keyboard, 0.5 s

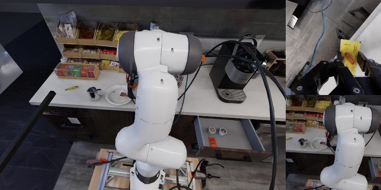R 31 808 623, 1 100 -1, -52 1 86, 35. Camera 852, 0 74 67, 100 0 0

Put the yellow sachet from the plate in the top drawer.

> d57 f6 s26 q6 x35
